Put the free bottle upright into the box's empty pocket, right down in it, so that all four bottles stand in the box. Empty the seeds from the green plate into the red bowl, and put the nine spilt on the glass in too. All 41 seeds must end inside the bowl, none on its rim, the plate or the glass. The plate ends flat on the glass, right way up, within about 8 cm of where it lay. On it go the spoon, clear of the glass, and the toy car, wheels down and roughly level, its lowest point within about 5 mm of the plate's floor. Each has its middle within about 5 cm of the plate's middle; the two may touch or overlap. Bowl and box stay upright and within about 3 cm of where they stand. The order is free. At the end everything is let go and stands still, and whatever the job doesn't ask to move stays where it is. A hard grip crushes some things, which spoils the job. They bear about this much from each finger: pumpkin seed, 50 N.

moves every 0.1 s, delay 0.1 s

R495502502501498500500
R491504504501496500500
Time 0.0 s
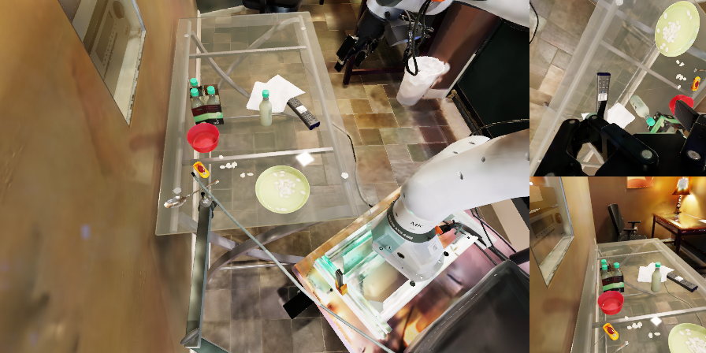C558 R560646433470595495424473440088e619559326

R478509509503491500500
R466514514505486500500
R468512515505488500500
R463513517505486501500
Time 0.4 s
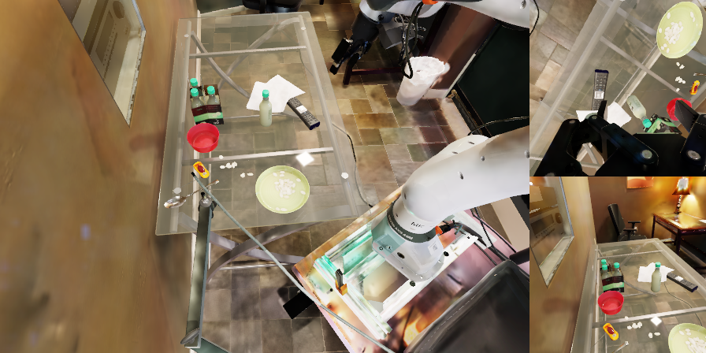C558 R554649434471596495430475433088e617558330

R460513520506485501500
R459512521506484502500
R456514522506483501500
R454515523506482501500
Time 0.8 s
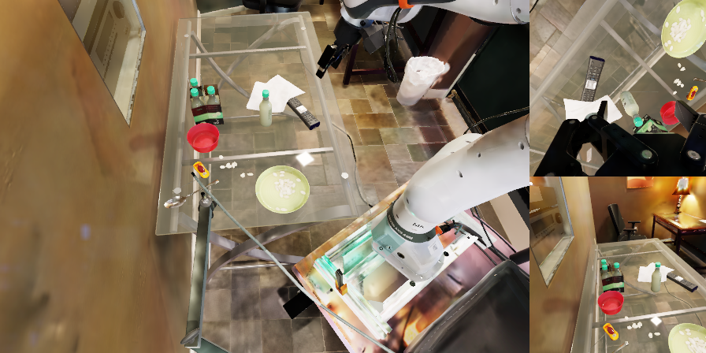C558 R544654438471596496441479422088e612557337

R456514523506483501500
R455515524506483501500
R454515524506482501500
R456514524506483501500
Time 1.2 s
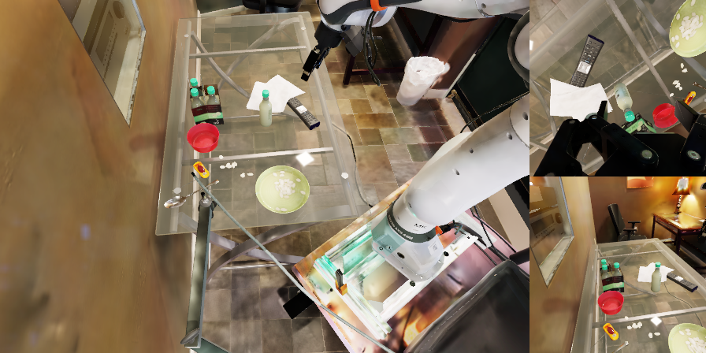C558 R534658442472596496453483413088e605557344

R454515524506483502500
R453516524507482502500
R455515523506483502500
R455519522507482501500
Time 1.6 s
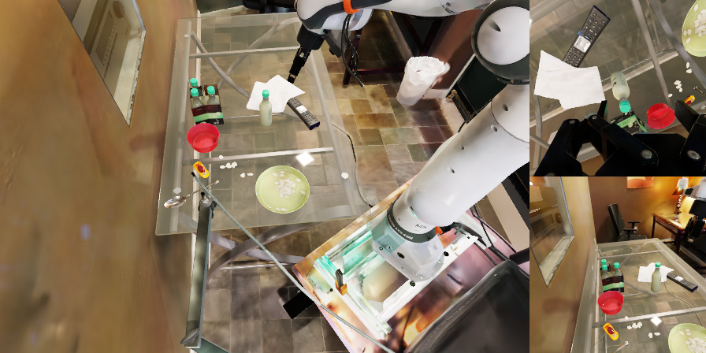C558 R520663447472596497471489405088e595558352

R457522521507482501500
R461523519506483501500
R468524516505486501500
R475522513504488502500
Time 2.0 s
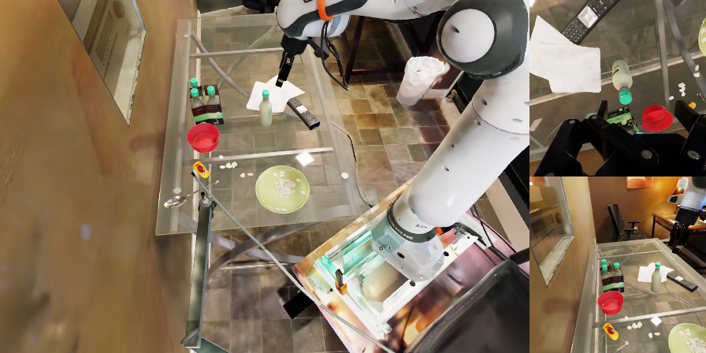C558 R512669450473596498485493401088e588561358

R481519511504490502500
R484515509504492502500
R486511507503494502500
R487508506503495502500
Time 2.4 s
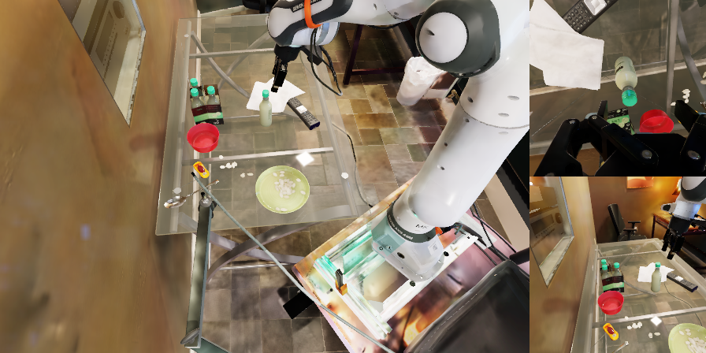C558 R508677452474597498495496400088e582563362

R488507505503495502500
R488507505502495503500
R488507505502495503500
R489506505502496502500
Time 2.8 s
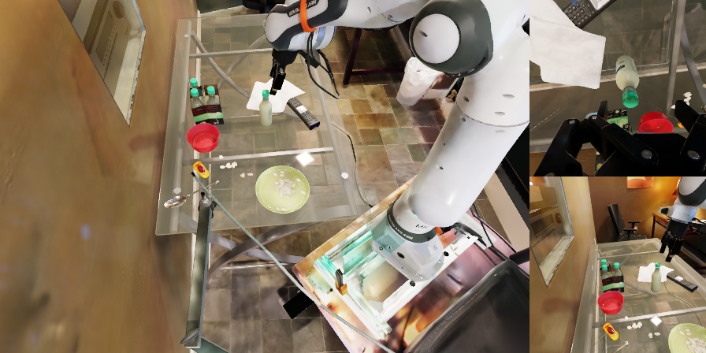C558 R506679452474596498499498400088e581564363

R491504506502497502500
R491501505502498502500
R492499505502499502500
R492498505
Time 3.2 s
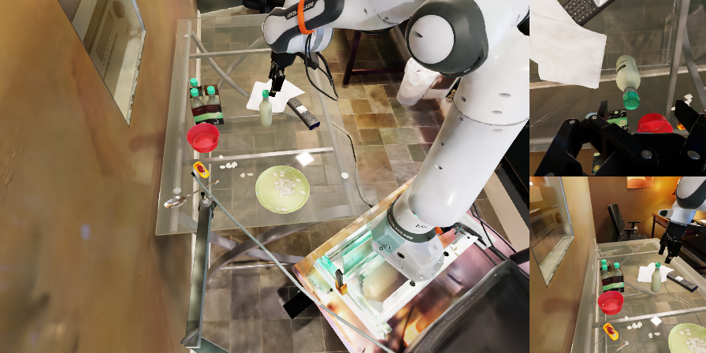C558 R506680452474596498500498400088e580564364

R493498504
R493498504
R494499503
R496500502
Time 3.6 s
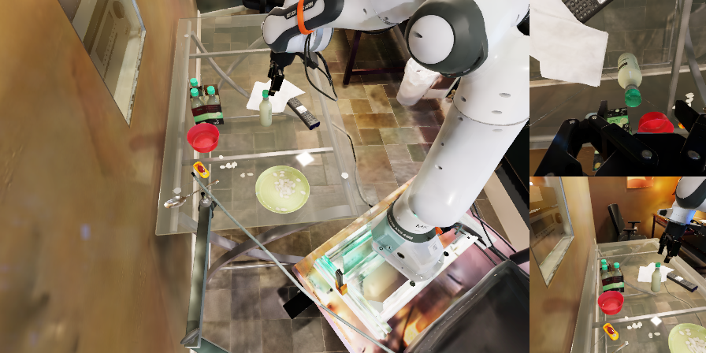C558 R504680453473596499501499400088e580564364

R498501502
hold
hold
hold
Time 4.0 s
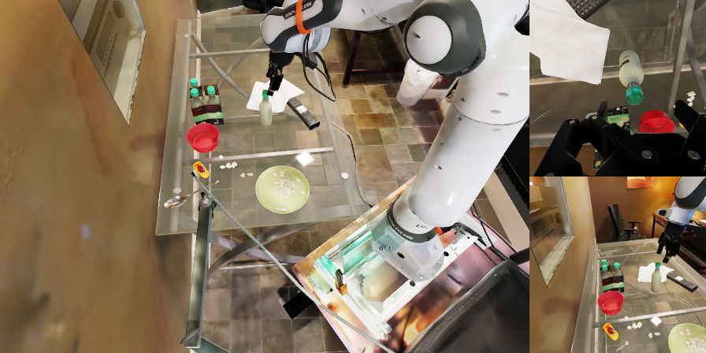C558 R504680454472596499501500400088e579565364

hold
hold
R499505500499500500467
R497510501499500500467
R494518502500500500470
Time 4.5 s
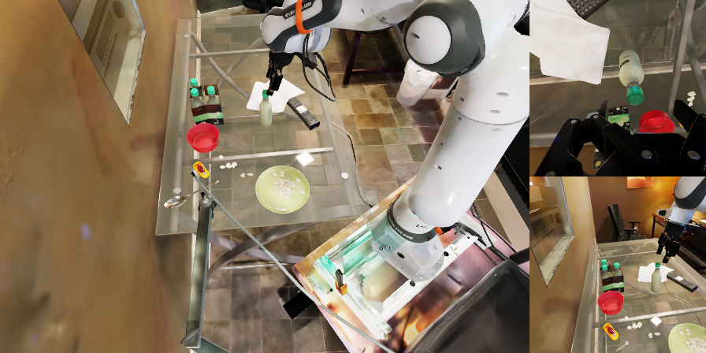C558 R503681454472596499501500400080e579565364

R492525503500500500479
R492525502500500500489
R493523502
R495515502
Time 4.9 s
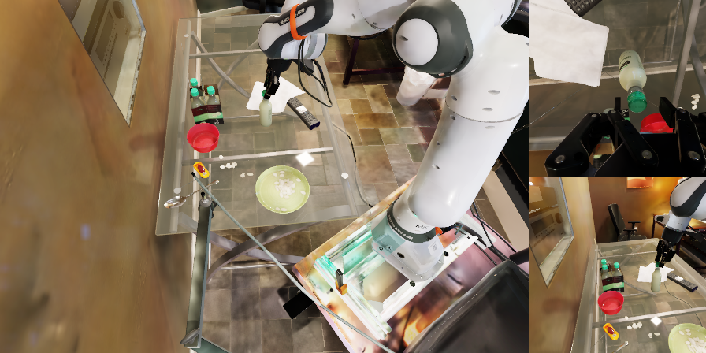C558 R501688454472596499501499400054e576567367

R497507502
R499501502500499500460
R500498501500500500460
R500498501500500500460
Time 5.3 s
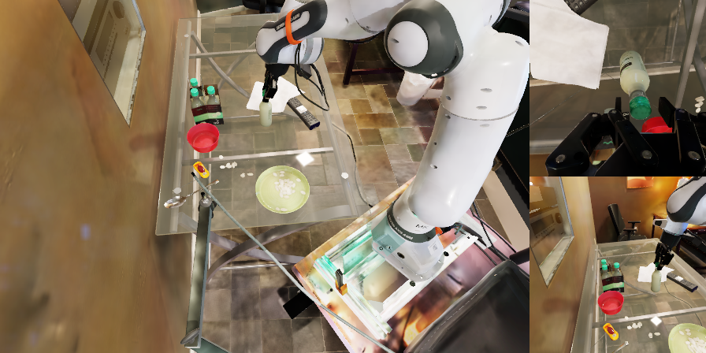C558 R500690454472596499501500400043e574568368

R501499500500500500460
R501500499500500500467
R501500499500500500474
R501500499500500500474
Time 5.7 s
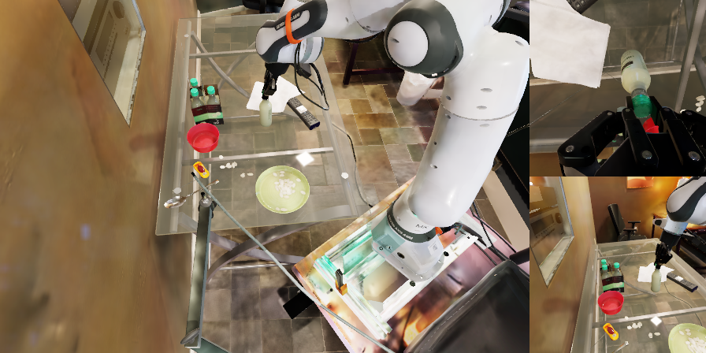C558 R500690454472596499501500400026e574568368

R501500499500500500474
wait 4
R501496499
R501492499
R501481499
R501470499
R501470499
R502474498
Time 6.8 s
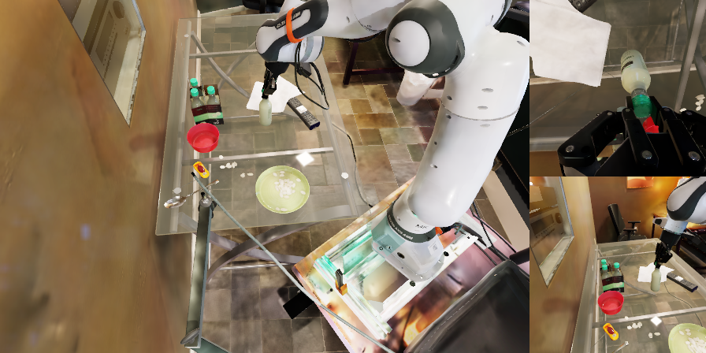C558 R500687455471596500502500400026e575568368

R503480498
R504486498
R504490498
R504490498
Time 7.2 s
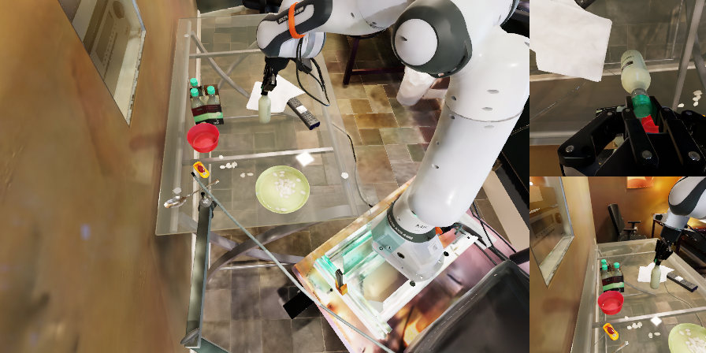C558 R500685454470596500502500400026e576567366

R503490499
R502491500
R501494501
R499498500
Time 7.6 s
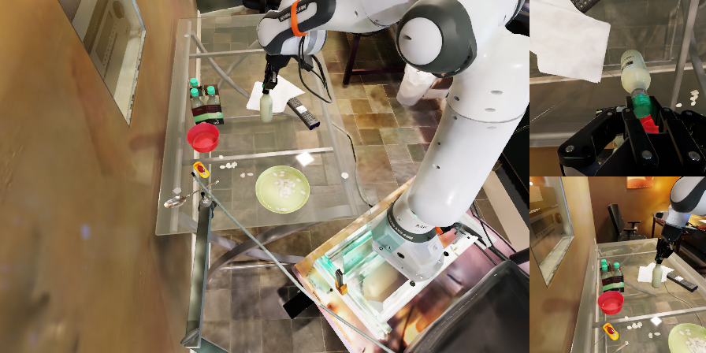C558 R501682454472596499501500400026e577566366

R498501500
R498503500
R498503500
R499503501
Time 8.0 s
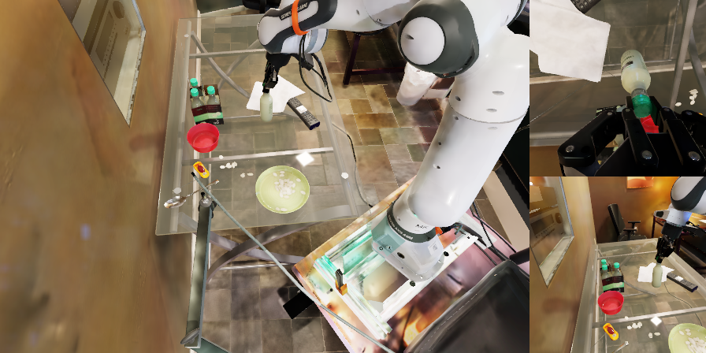C558 R501681454472596499501500400026e578566365

R499503501
R500503502
R500503502
R499503502
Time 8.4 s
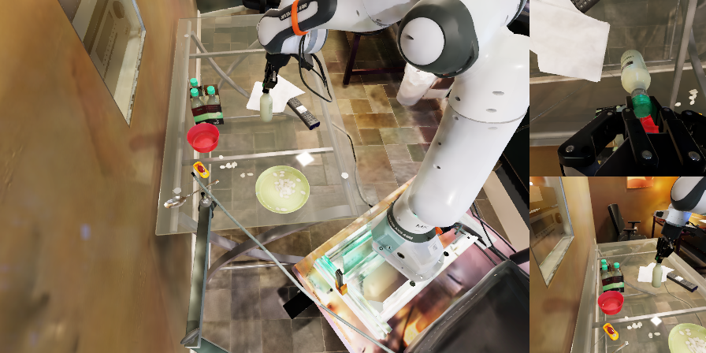C558 R501682454472596499501500400026e577566365

R499502501
R498500501
R498499502
R499499502
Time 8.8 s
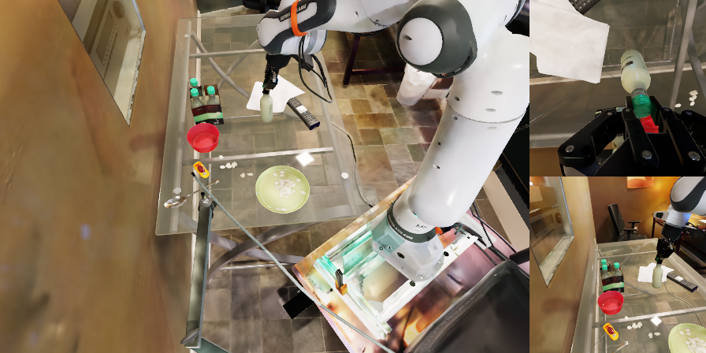C558 R501682454472596499501499400026e577566365

R499499502
hold
R497496502
R494491503
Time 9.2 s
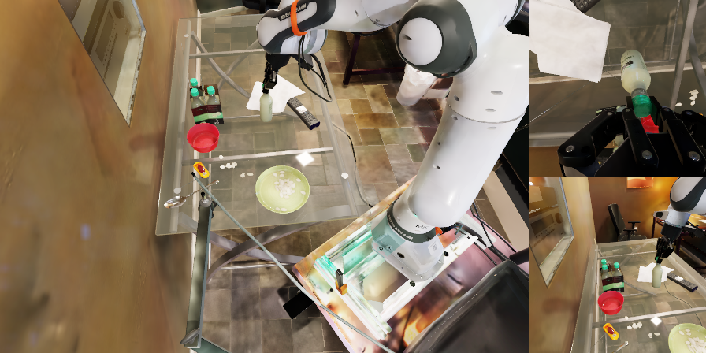C558 R501682454472596499501500400026e577566365

R486479507
R478468509
R468459514
R460455518
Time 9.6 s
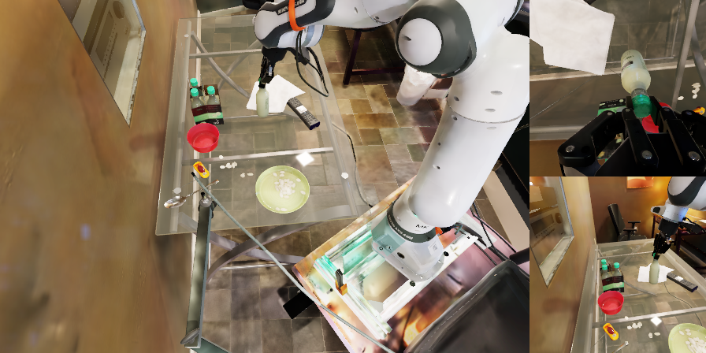C558 R495674457471596500501501400026e576567366

R457462520
R457472522
R460481521
R459489521
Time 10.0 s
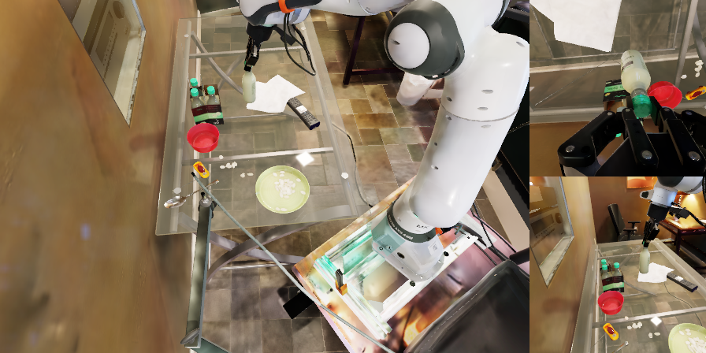C558 R483662462470595500501501400026e572570368

R457491521
R457492521
R454494520
R453496518
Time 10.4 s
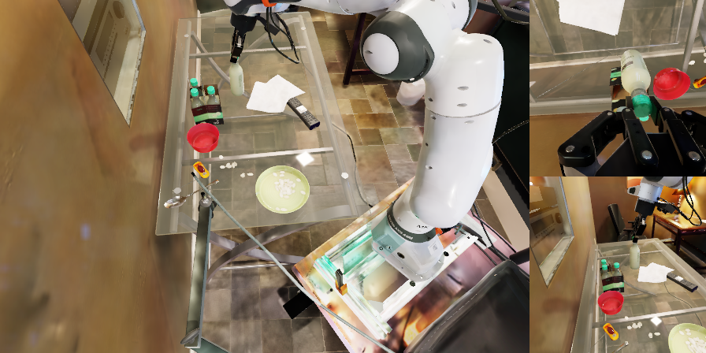C558 R471659467471596500501501400026e564576374

R454498517
R465500513
R470502511
R475503509
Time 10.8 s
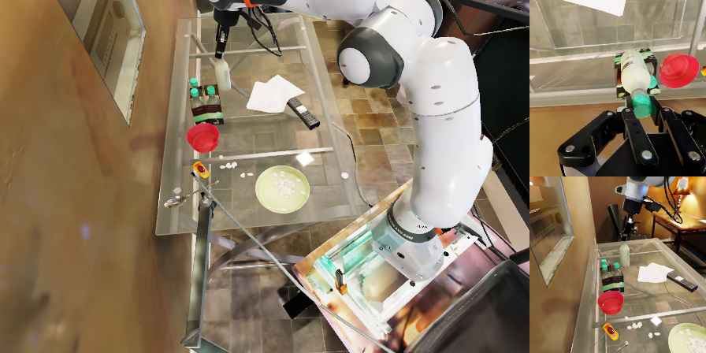C558 R461658469471596500501500400026e558584378

R477502507
R479502506
R482502505
R485502505
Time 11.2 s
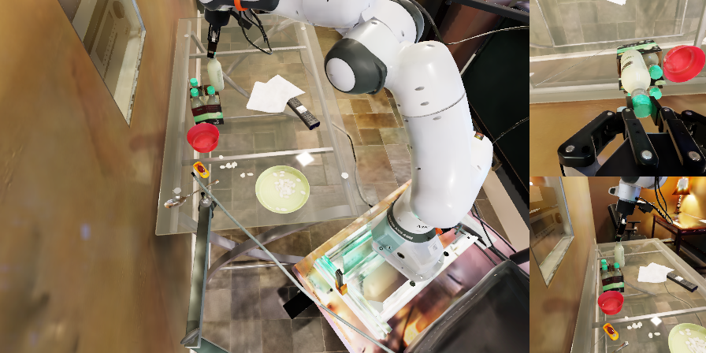C558 R454659471472596500501500400026e553591381

R488501505
R489501504
R490501504
R491501503
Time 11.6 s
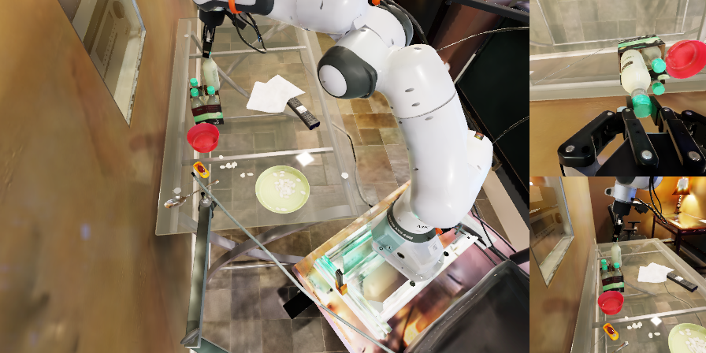C558 R450659471472596500501501400026e551595383

R494501503
R497501503
R499501502
R500500502
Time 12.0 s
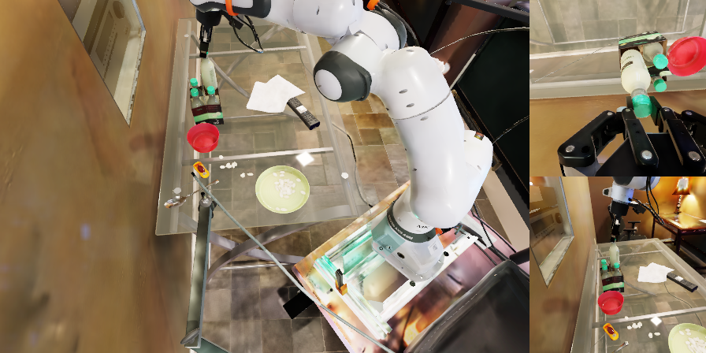C558 R448659472472596500502501400026e550598384

R501500502
R501500502
R501500502
hold
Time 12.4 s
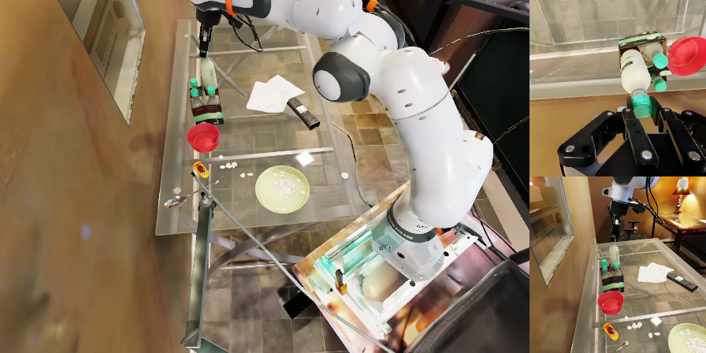C558 R448659472472596500501500400026e550599385

hold
hold
R499500498
hold
